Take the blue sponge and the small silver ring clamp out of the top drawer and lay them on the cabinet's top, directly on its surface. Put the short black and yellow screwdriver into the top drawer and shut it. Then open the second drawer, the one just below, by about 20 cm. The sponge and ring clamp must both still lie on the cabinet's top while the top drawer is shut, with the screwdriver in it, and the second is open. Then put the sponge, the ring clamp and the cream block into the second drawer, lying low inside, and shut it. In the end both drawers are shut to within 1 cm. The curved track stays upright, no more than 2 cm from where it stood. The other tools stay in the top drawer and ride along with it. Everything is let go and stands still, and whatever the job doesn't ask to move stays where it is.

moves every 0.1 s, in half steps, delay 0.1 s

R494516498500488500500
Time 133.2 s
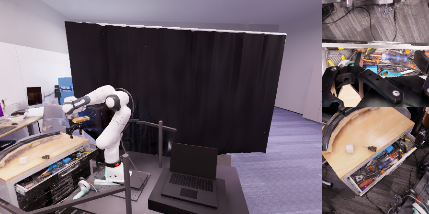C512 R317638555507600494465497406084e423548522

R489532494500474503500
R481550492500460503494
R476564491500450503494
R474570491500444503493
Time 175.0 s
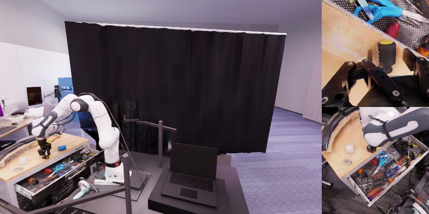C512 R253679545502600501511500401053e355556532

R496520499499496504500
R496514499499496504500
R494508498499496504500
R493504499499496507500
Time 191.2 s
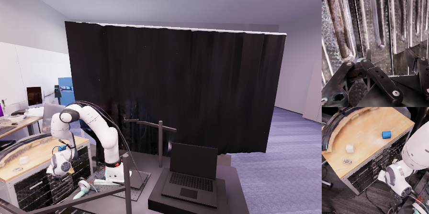C512 R266725540433560544550580466055e337573518

R509574546
R494558536
R482546529
R476536519
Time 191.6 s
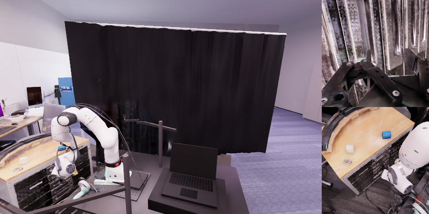C512 R267731546433559544549581467055e333578520

R479532514
R482534509
R484534507
R478534511
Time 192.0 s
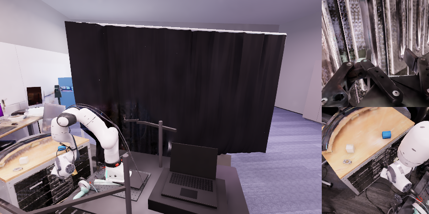C512 R265731547432559544548581467056e332579521

R473532511
R471536513
R470538514
R471536513
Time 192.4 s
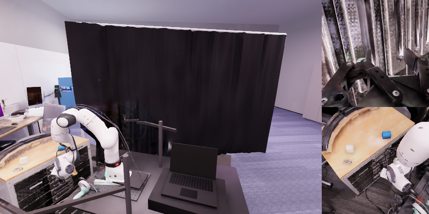C512 R265733548433560544549580466055e331581521

R471536513
R474538513
R477536509
R482532509
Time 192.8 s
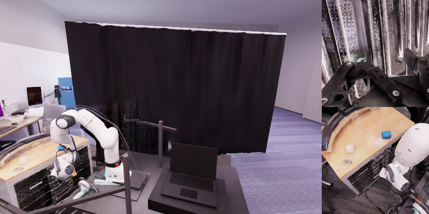C512 R263736548433560544549580466056e330583521

R487528507
R487528507
R487528507
R485528506
R487528507
R487528507
R485528506
R496542502498500493500
R507556498496500489500
R516568493493500487500
R524582489490500481500
R535592485489500478500
R546602481486500476500
R556602476486500476500
R567602472486500476500
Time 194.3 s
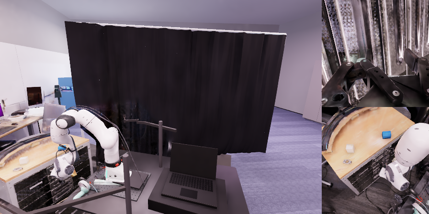C512 R263736548433560544549580466056e329583522

R576602467487500474500
R587602463487500474500
R599602457487500474500
R599602457487500474500
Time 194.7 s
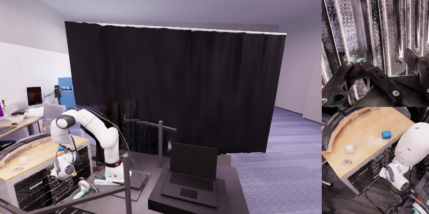C512 R263736548433560544549580466056e329583522

R595602459487500474500
R599602457487500474500
R594602461487500474500
R603600455487500474500
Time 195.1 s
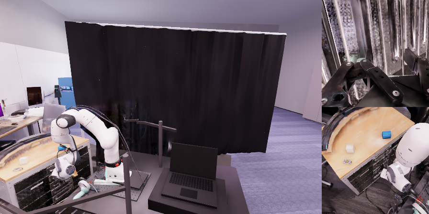C512 R266736547433560543549580465056e330582522

R599600457489500473500
R594600461489500473500
R602598457489500473500
R597598457489500473500
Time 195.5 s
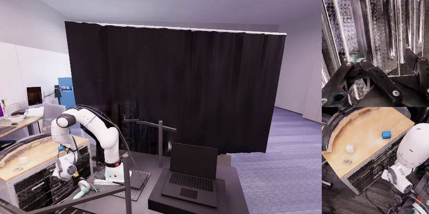C512 R269736546433561543550579465056e331581522

R608598453489500473500
R601598456489500473500
R606596455489500473500
R599596457489500473500
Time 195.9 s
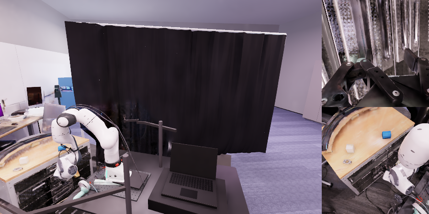C512 R272736544434562542550579464056e331580522

R595596459489500473500
R597594457489500473500
R599594457490500474500
R599594457490500474500
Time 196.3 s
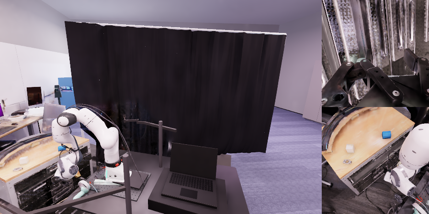C512 R275736543434563542551578464056e332579521

R597594457490502474500
R597592457490502474500
R595592459490502474500
R597592457490502474500
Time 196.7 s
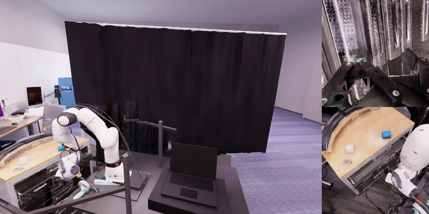C512 R277736542434563541552578464056e332579521

R595592459490502474500
R591592461490502474500
R587592463490502474500
R582590466492502475500
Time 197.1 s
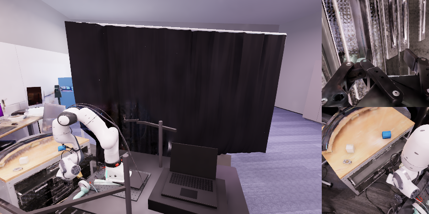C512 R279736541434564541552577463056e333578521

R579592466492502475500
R578592468492502475500
R578590468492502475500
R578590468492502475500
R578590468492502475500
R559572476495502478500
R541552484498502483500
R526530490502502488500
R514508496505502494500
R523496491504502493500
R534482487502502488500
R543458479497502482500
R546440473490502474500
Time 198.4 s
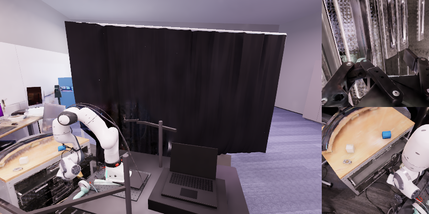C512 R281734540436565541553576463056e335575522

R534412471485500467500
R525390476482500462500
R497398495481502464500
R472416506481502466500
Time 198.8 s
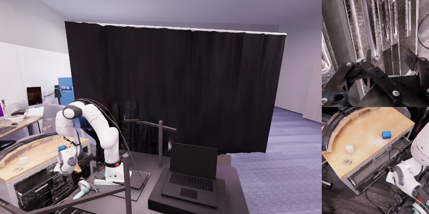C512 R283722536446577535564564457056e344565525

R453454513483500470500
R439488515485498475500
R444518511490498481500
R451536506491498485500
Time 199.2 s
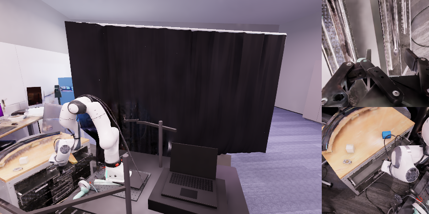C512 R275712540454583530569555453056e350560529

R467558499494498488500
R478572495494498488500
R490580490496498489500
R496582486495498491500
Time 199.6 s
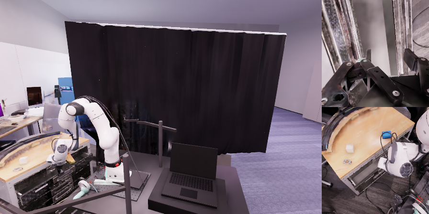C512 R271717542456584530570554453056e345563530

R504568480494498492500
R509552479494498495500
R512538479
R516528480
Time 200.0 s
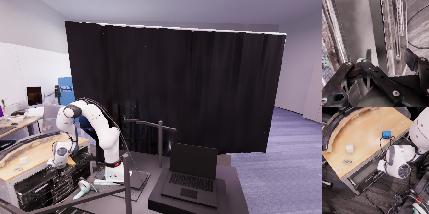C512 R273723541458586529572551452056e342567531

R525524476
R536522475
R558520467
R582522456
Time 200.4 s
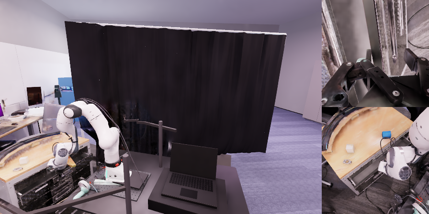C512 R274724540456585529571553453056e342567530

R604522448497500495500
R615524441495500493500
R616524443494500492500
R611526443494500492500
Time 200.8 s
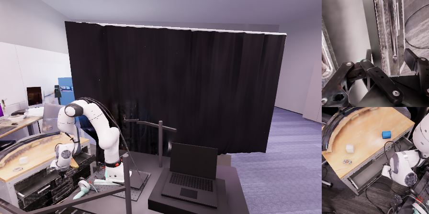C512 R284724535455584530570554453056e344564529

R603526447495500491500
R593526452495500491500
R575526458496500492500
R567526462496500492500
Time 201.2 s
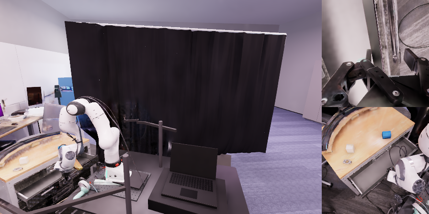C512 R293724531456585530570553453056e347562528

R561526467496500492500
R558526467496500492500
R554526469496500492500
R552526470496500492500
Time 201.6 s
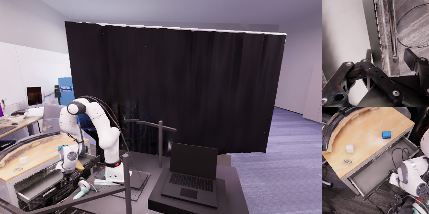C512 R297724530455584530570554453056e348561528

R552526470496500492500
R554528469496500492500
R554528469496500492500
R550528471496500492500
